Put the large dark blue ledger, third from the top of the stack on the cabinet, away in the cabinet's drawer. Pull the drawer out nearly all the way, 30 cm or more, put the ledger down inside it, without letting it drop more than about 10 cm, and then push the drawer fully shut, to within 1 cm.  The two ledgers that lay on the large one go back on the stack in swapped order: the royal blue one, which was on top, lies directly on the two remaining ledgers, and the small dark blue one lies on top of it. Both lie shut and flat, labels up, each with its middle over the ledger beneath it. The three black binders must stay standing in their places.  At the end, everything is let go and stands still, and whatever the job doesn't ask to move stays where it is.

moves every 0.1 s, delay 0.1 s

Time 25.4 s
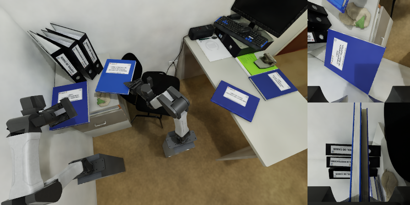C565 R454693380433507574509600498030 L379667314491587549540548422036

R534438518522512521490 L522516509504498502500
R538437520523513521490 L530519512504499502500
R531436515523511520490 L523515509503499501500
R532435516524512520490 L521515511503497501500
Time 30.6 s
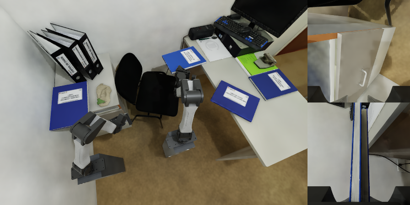C565 R551704424536512593514597482030 L419757332473580554537560429036

R541426501540510502490 L494500497
R541425501540510502490 L495500496
R538422500541509501490 L496500497
R538418500542509501490 L498500498
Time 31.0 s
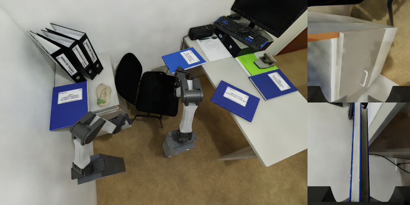C565 R551706424536513592514597481030 L417757332472579554537561430036

R538417500542509501490
R538416499542509501490
R536415499542509501490
R534412498543508501490
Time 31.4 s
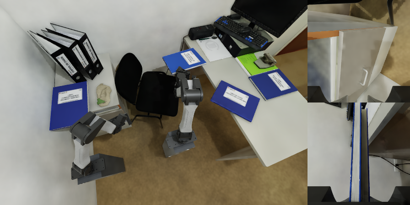C565 R553708425537515592514597479030 L417757331472579554537561430036

R500500500500500500490
R500500500
hold
R500491499505500500490
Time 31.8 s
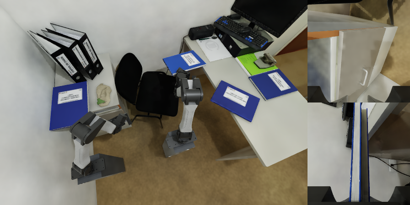C565 R553714424538523590514594470030 L417757331472579554537561430036

R500479502510500500490
R500468504515500500490
R500461506518500501490
R499459507519500501490
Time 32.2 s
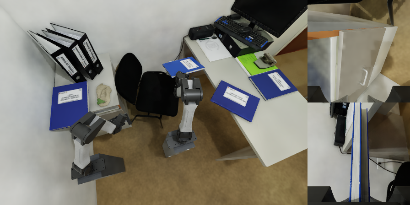C565 R553719422538530588514592463030 L417757331472579554537561430036

R500459507519500501490
R498445507523501505490
R496432508527502510490
R495420508530502510490
R495421507529501508490
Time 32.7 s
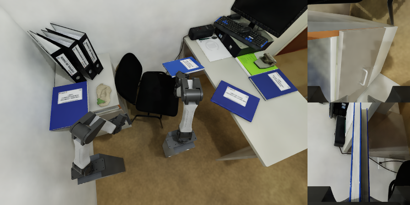C565 R553718423538530588509593465030 L417757331472579554537561430036

R497423507527501505490
R498425506527501503490
R496417506528501503490
R496421506527501503490
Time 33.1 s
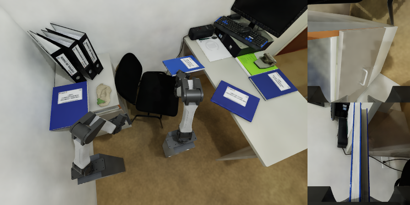C565 R553715423538528588506594468030 L417757331472579554537561430036

R496423505527501503490
R496426505526501502490
R495417505529501503490
R495419505528501503490
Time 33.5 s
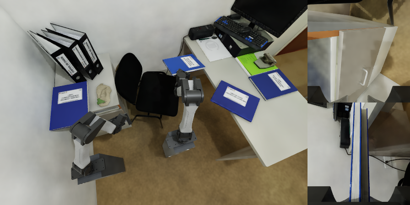C565 R553712423538526589505595470030 L417757331472579554537561430036

R495420505528501502490
R495423505527501502490
R496426504526501502490
R495415504529501503490
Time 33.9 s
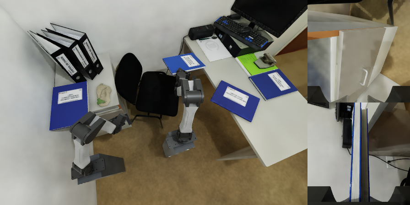C565 R553710424538525589505596471030 L417757331472579554537561430036

R495416504529501503490
R495418505529501503490
R496425505528501503490
R501423506529502503490
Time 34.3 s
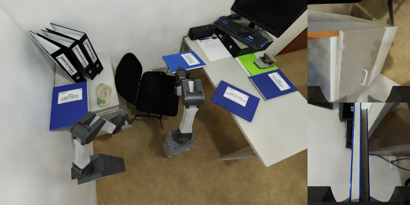C565 R552705424538522590504597474030 L417757331472579554537561430036

R501426506528502502490
R501426506528502502490
R501427506528501502490
R500427506528501502490
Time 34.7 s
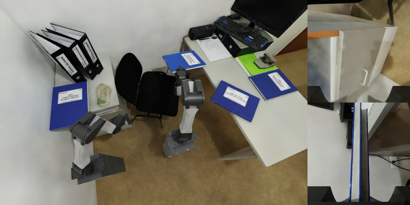C565 R552705424539522590504597474030 L417757331472579554537561430036

R500426506528501502490
R499427506528501502490
R500428506527501502490
R503422507529502503490
R516426512529505502490
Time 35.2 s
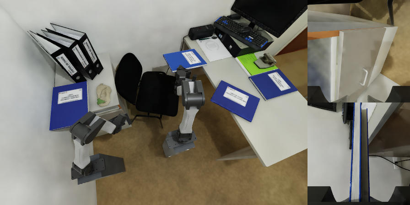C565 R553700424540519590504598478030 L417757331472579554537561430036

R528432517528507502490
R538442519527509501490
R549453519525512501490
R552465517522512500490
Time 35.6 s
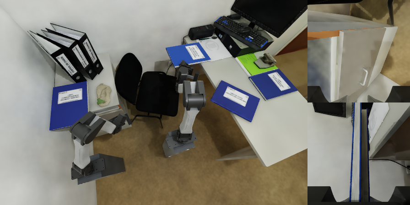C565 R560690428545510589503599488030 L417757331472579554537561430036

R552479517520513499490
R548489517518512499490
R541493516517509498490
R538495516517508498490
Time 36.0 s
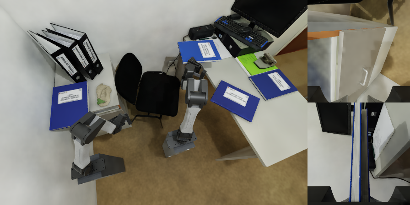C565 R576691432559508581502599490030 L417757331472579554537561430036

R537493516518507497490
R533488515519507497490
R534489514519507496490
R536491513520508496490
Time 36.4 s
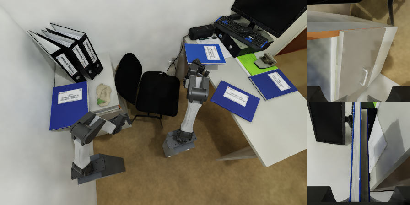C565 R587698436565509575500599487030 L417757331472579554537561430036

R535491512520508496490
R536497510519508496490
R537501507518509495490
R529496505519507495490
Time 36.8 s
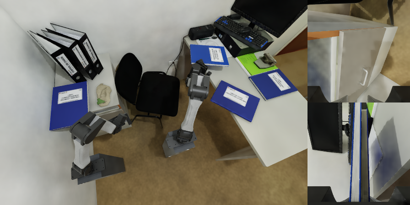C565 R597704440571509570500599487030 L417757331472579554537561430036

R522498503518505495490
R515500501516503495490
R509503502516501495490
R506505503515500495490
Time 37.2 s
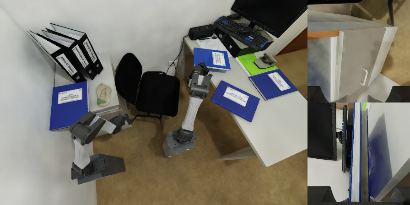C565 R603712440575511565499599485030 L417757331472579554537561430036

R505512500513499496490
R504520497510499497490
R503528494507499497490
R503536493505499498490
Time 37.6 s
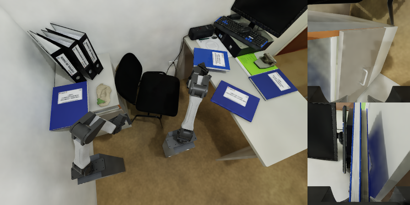C565 R603715441575508565500599489030 L417757331472579554537561430036

R503542492503500498490
R503550491500500499490
R503557489497500500490
R503565487494499500490
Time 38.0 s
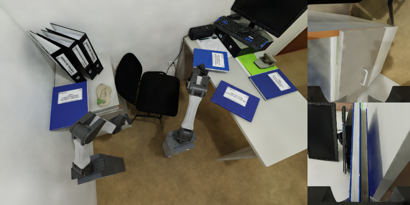C565 R603718441576504565501600493030 L417757331472579554537561430036

R502562487493499501490
R502559486492499501490
R501556486491499501521 L491513499501499504500
R501554486491499501521 L482525498502499507500
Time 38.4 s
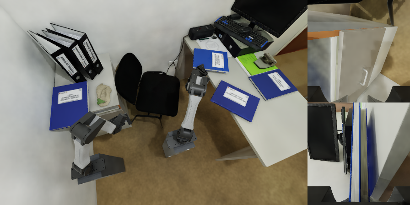C565 R603719442576503565501600495030 L417757332472579554537561430036

R502554486491499501521 L482526498503499507500
R501558486488499501526 L476532495502498510500
R501561486487499501519 L475531498505498511500
R501563486485499502512 L481524504506499509500
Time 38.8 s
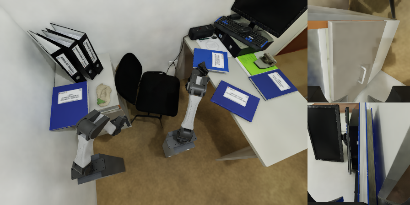C565 R604716442576499565502600500076 L411766329466577554534563431036

R501564486485499502500 L479526504507499510500
R501563486485499502500 L479526508509499510500
R501563486485499502500 L483521509508499509500
R501563486485499502500 L480524506507499510500
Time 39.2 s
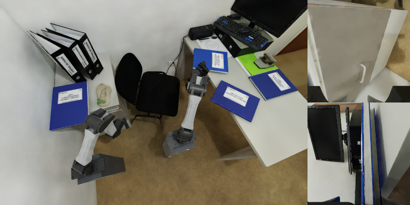C565 R604716442576499565502600500075 L404776329459573555530568433036

R501563486485499502500 L478525506508499511500
R501563486485499502500 L483522507508499509500
R491561477485499502500 L479525502507499510500
R481558468484499502500 L477525502507498511500
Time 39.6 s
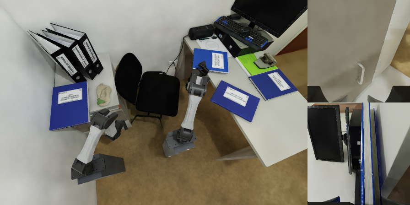C565 R604716441576498565502600500075 L399784329453567557525572436036

R480556469484499502500 L481521504507499509500
R473551469483499503500 L478524501506498510500
R465550470481498503500 L476525500507499512500
R466550473480498503500 L481521500506499510500
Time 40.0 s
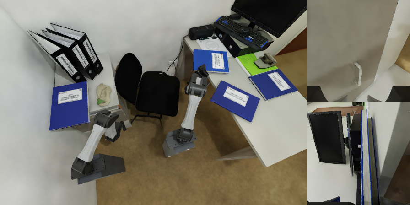C565 R602716434577495564502600505074 L394791330448562560521577439036

R464557471477498503500 L486512497504499508500
R474566477475498503500 L494499498503500505500
R469562471475498503500 L497497500504500503500
R465557470473496501500 L496499497502499503500
